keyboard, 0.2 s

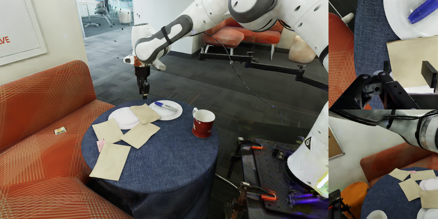R -102 501 880, -2 100 0, 38 0 -92, 52. Camera 579, 1 56 83, 100 -2 0

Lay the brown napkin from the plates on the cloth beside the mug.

> a5 f2 w1 q2 x1
